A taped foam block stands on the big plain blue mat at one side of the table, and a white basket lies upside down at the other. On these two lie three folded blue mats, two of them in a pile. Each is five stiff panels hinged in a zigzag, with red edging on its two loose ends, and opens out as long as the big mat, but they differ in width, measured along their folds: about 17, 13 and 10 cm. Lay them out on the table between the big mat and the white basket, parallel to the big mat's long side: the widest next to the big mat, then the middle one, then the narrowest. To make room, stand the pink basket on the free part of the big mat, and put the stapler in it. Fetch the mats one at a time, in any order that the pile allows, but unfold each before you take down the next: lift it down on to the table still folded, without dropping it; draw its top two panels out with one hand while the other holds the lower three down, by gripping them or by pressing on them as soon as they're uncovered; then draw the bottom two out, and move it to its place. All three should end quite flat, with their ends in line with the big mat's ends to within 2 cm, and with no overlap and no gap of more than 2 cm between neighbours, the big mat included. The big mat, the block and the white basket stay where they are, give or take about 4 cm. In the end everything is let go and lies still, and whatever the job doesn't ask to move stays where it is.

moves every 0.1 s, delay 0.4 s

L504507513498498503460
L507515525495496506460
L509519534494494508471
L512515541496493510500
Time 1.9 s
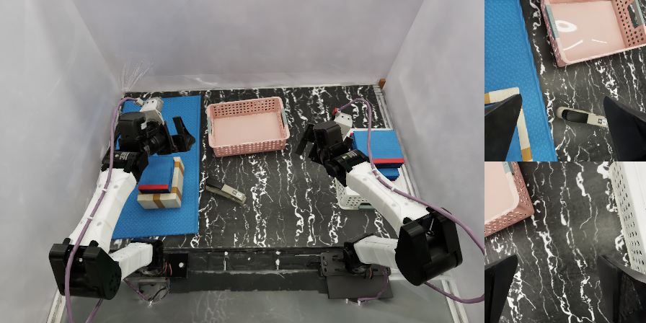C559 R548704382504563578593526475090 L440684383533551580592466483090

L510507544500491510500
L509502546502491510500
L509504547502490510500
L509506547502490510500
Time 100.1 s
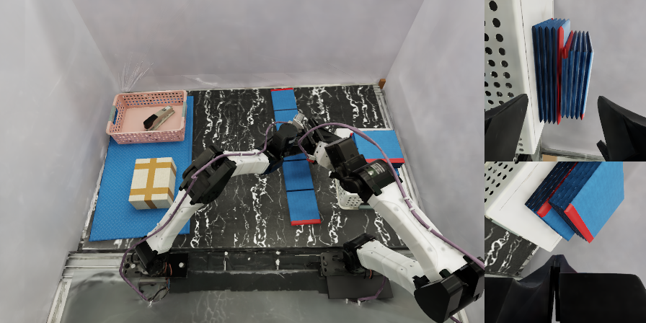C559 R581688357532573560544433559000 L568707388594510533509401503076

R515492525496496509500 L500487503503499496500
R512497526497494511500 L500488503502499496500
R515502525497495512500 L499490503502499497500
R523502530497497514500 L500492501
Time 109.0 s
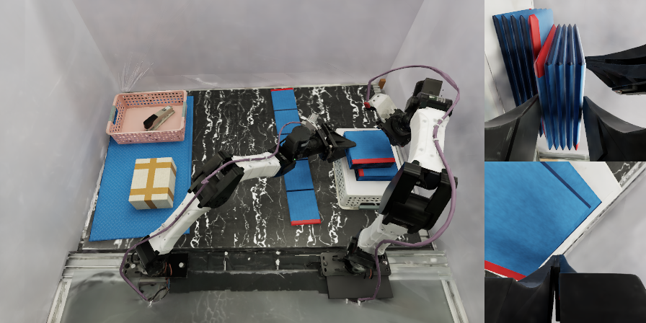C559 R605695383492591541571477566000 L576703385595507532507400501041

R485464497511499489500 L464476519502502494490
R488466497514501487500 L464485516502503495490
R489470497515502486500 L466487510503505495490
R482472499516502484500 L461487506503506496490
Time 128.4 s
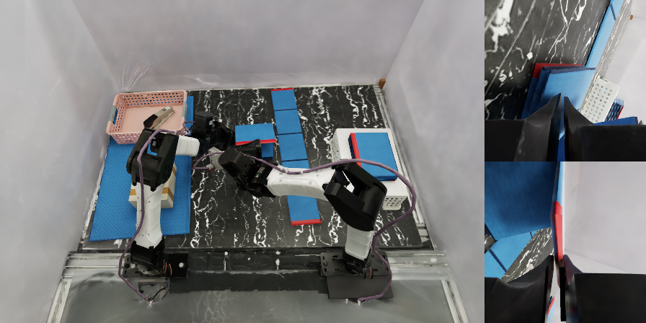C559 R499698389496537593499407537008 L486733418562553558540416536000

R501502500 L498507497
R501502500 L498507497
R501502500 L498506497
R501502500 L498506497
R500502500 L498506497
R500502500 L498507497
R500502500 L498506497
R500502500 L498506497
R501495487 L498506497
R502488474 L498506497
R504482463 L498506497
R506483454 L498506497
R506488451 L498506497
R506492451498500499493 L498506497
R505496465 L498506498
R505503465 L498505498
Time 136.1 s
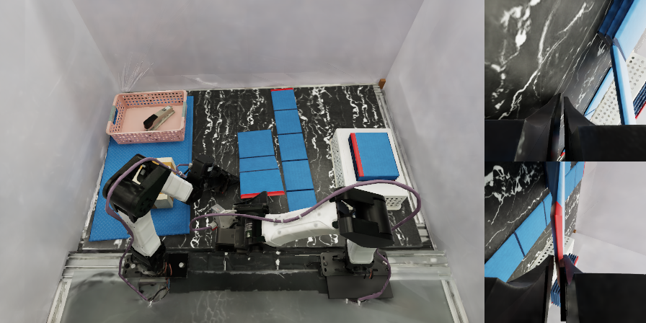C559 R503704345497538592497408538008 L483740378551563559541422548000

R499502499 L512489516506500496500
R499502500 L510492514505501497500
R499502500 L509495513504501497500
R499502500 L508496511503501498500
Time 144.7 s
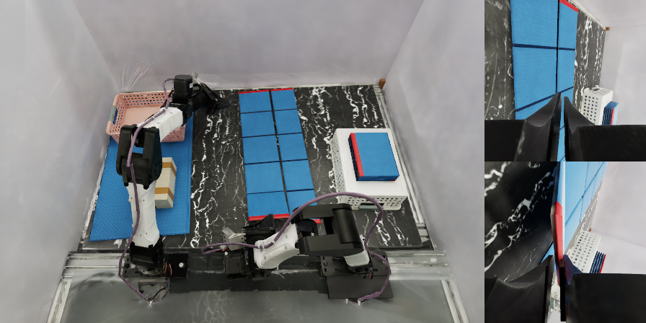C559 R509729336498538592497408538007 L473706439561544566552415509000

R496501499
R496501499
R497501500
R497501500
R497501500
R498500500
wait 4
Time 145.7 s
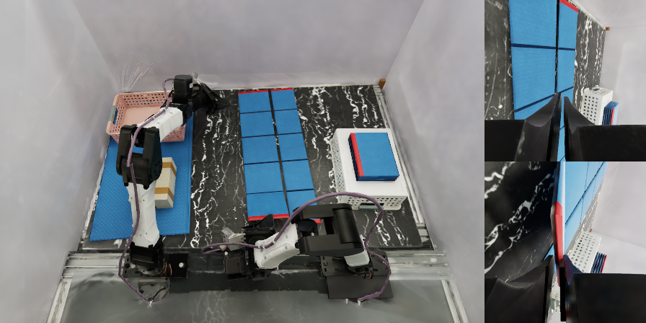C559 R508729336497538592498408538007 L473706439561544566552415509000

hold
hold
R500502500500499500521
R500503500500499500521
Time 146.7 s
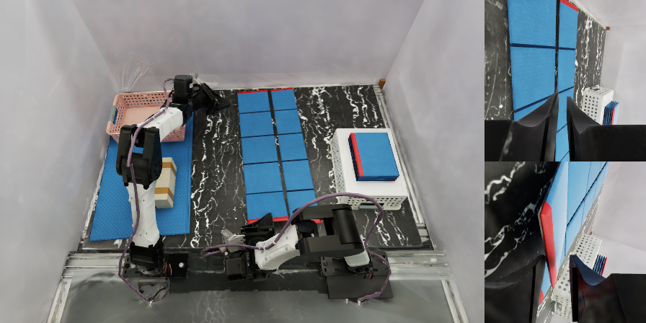C559 R507730336495539592497408539027 L473707439561544566553416507037

R504499471501503503500 L521484499524512508500
R506481482501504503500 L521484499524511508500
R510466494501506501500 L521484499525511509500
R518462510499510500472 L522487497526511509500
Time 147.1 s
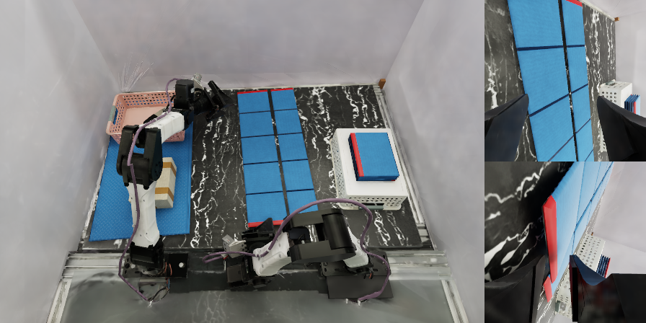C559 R507735330493539592494408539027 L475709438563539567561422488076

R522461522496513502472 L524487496526512509500
R525466528495514502482 L522487496523511508500
R533471534493516500500 L521486497523510508500
R538476533492515496500 L520486497523510508500
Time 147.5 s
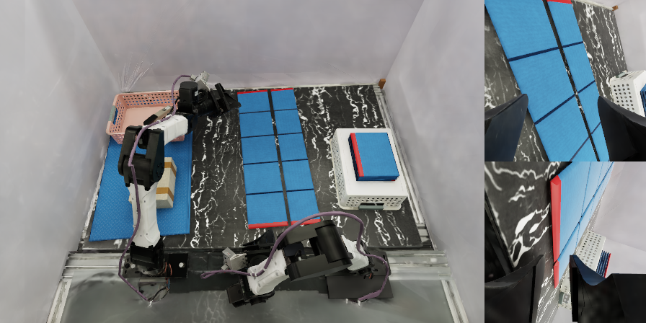C559 R508732324494539592494408539018 L479709437567533567565431469076

R537480529492512495500 L520487496522509507500
R537479528491512497500 L522487495522510507500
R538479527490512498500 L523487494523510507500
R535481524491511499500 L521487495522509506500
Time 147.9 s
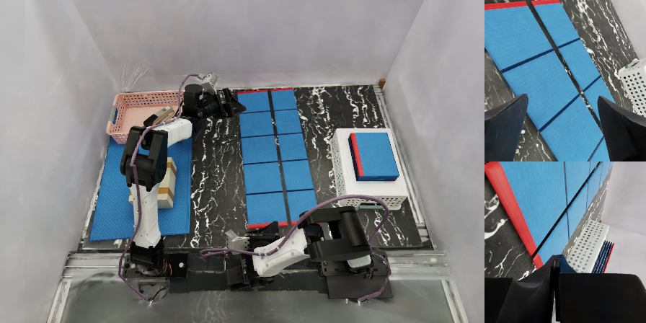C559 R514724332504545589505411545000 L483708435571527565567443452076

R537481524490511500500 L522489494522509506500
R538482523489510501500 L523489493522509507500
R537484521489510501500 L522489494521508506500
R538483520489510503500 L523490493522509507500
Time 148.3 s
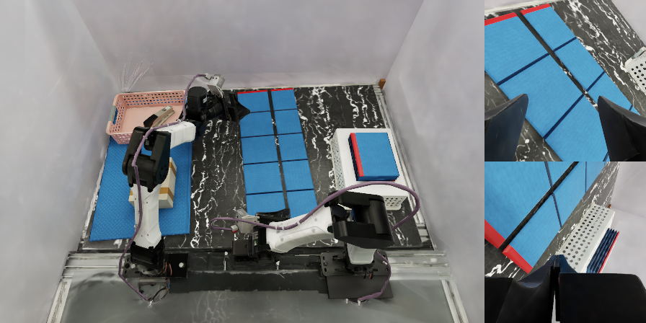C559 R524718340514553584512415552000 L487708434574522563565457438076

R538483518489509503500 L524491492522509507500
R537486516490508503500 L522492493521508506500
R540485516490507504500 L523493492521508506500
R540485515490506505500 L524494491521509506500
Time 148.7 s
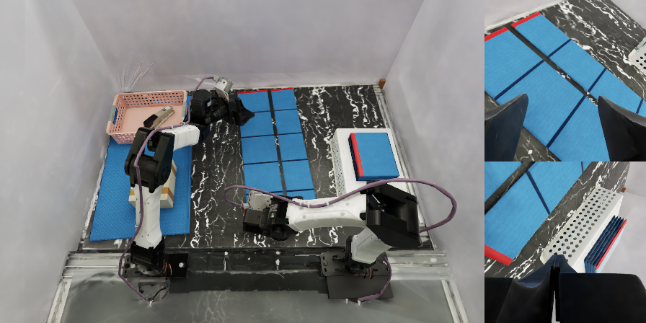C559 R534712347521561576521421558000 L492707432578518560563472427076

R537486513490505505500 L523496492520508506500
R536484513491505506500 L524498490520508506500
R535483513492503507500 L525501489520508506500
R532483514493503508500 L524503490519508506500
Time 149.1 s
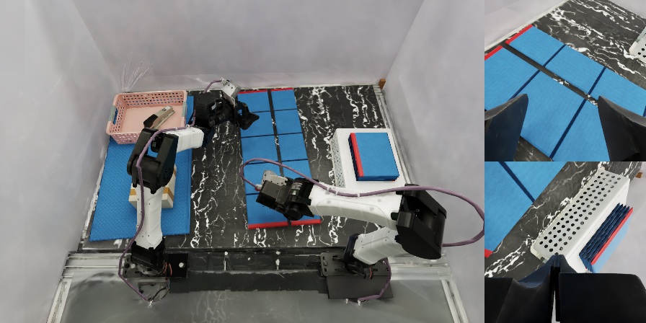C559 R545707353524569569531428562000 L497705429581513557558489419076

R532478516495503509500 L525503489519508506500
R529475518496501510500 L525505489520508507500
R526475518497501510500 L524509490518507506500
R527475519498500510500 L525512488518507507500
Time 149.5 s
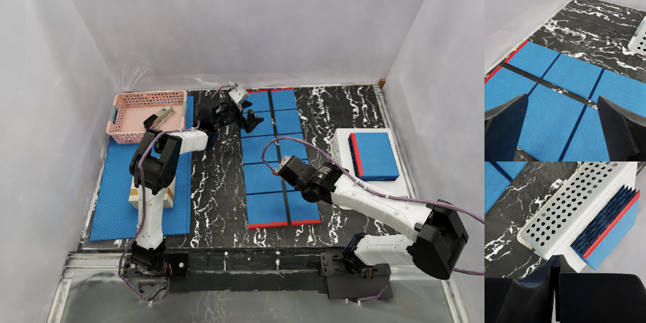C559 R558704356526575560540435565000 L502703426585508552552506415076

R527476520499499510500 L526514488518507507500
R526478520499499509500 L525517488516507507500
R528480523500499509500 L526519487516507507500
R528482526500498509500 L527522487517507507500
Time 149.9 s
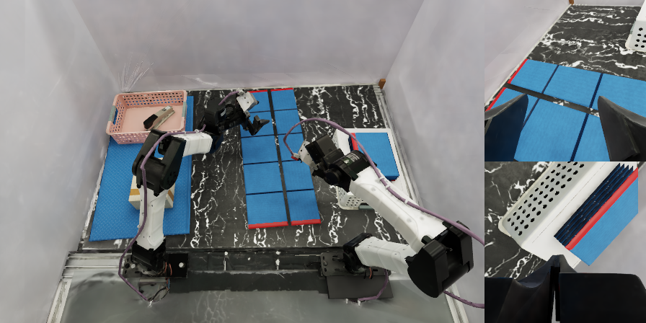C559 R568699361523580555548441565000 L508700423588503547545525414076

R527486525499498509500 L525523488515506506500
R529489527500499509500 L527523486516507506500
R529491529501498510500 L528523485516507507500
R528492528501499509500 L526521485516506506500
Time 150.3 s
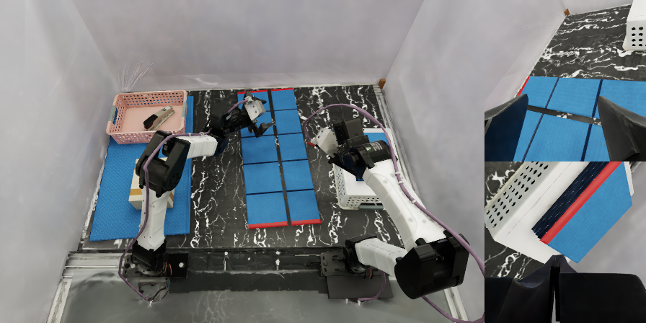C559 R579695366519584551554447565000 L514698420591501542538542417076

R531495529502499510500 L528521484517506506500
R531497529503499510500 L529521483517507506500
R530497527504500510500 L527522485516506506500
R533500526504501510500 L528523483516506506500
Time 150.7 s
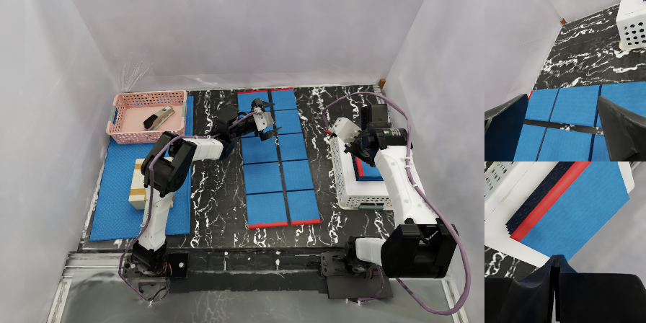C559 R590696371515588546560455566000 L520700416594499535530557423076

R533502526504501510500 L530521483517506506500
R532503524504501509500 L528519484517506505500
R534506522504502510500 L530519482517506505500
R534509520504502510500 L532518482519507504500
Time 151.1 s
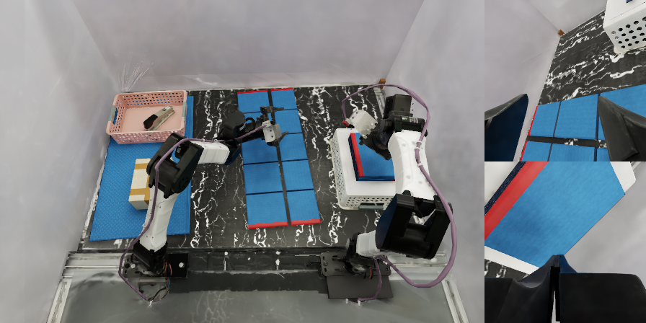C559 R600699376509590542565463567000 L527701411596499529522570432076

R532507519505502510500 L530516484517506504500
R522501516506501507500 L535515480520507504500
R511494513507500505500 L538515476523508504500
R504488511507499503500 L543516472525508504500
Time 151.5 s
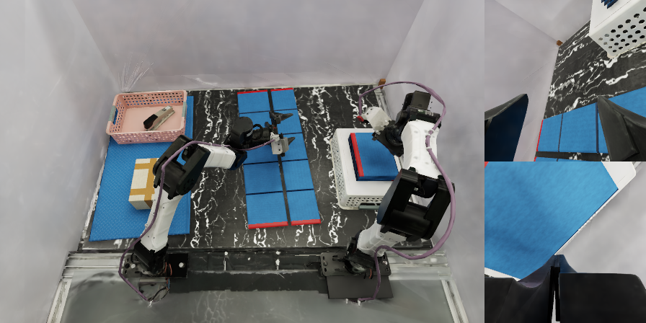C559 R610705380503592539570471565000 L533703405597500523514581443076

R503486510507500502500 L545520469525509504500
R504487510506500502500 L534519476519506504500
R504487509506501502500 L531519478519506503500
R504489507505501501500 L528518481518505503500
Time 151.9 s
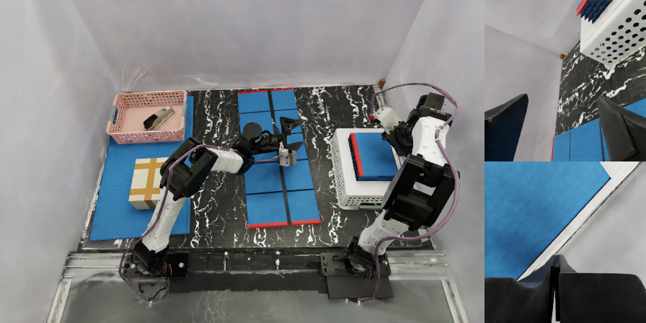C559 R615709381498592538572474565000 L542704398599500515507591459076

R503495503503501501500 L530519481517505503500
L529522480514505503500
L526523480511504504500
L521524484509503504500
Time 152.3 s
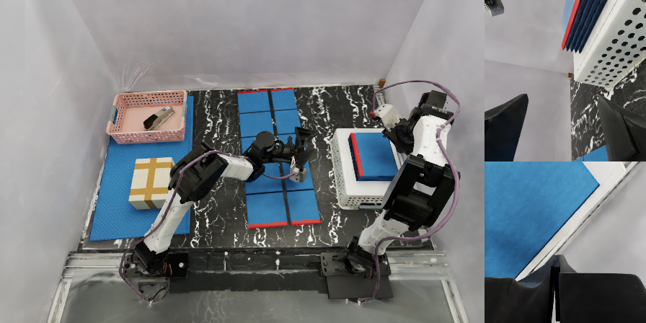C559 R615706384498590543572472564000 L551706390600500507501598478076

L517524489506502504500
L515523492505501503500
L515524493503501503500
L515524492503501503500
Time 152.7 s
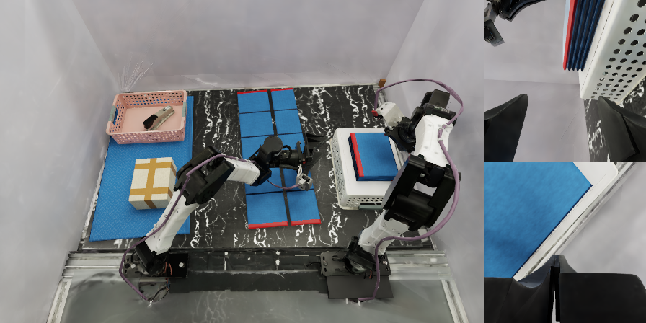C559 R615705384497590544572472564000 L557707384600501502499600492076

L515523491502501503500
L515523491502501504500
L513522493501500503500
L511522496500500503500
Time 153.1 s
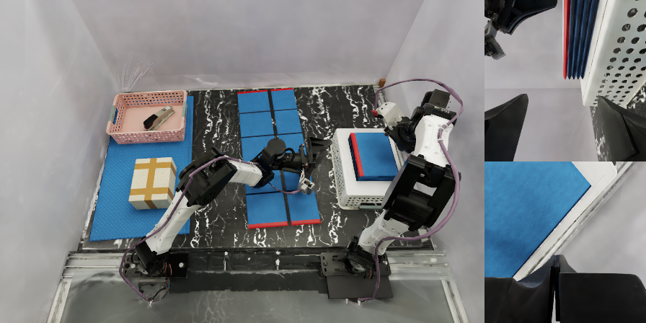C559 R616705384497590544572472563000 L559708382600501500499600498076

L509522498499499503500
L508522500498499503500
L508521500498499503500
L508521500498499503500
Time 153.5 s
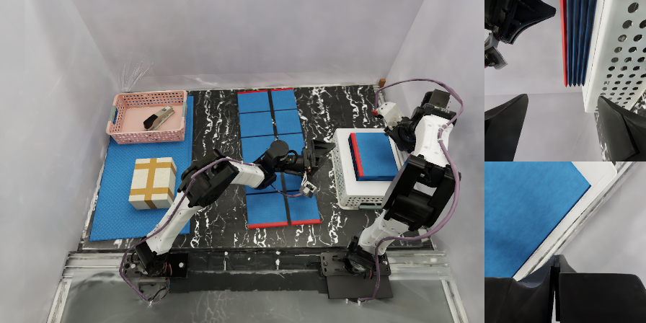C559 R616705384497590544572472563000 L561708380600502498498600502076

L506520499497499503500
L504515498498499502500
L502505500
L500497502
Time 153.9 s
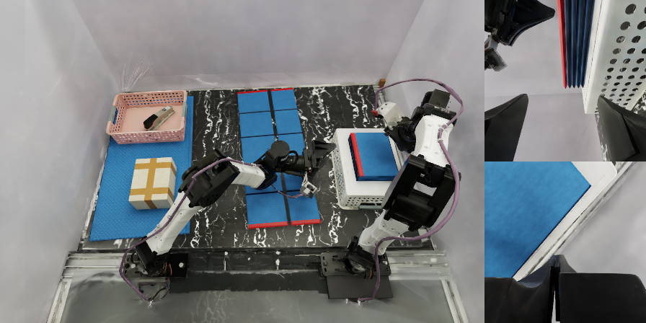C559 R616705384497590544572472563000 L562710380600502498498600502076

L499495503
L499496502
L499497501
L499497501
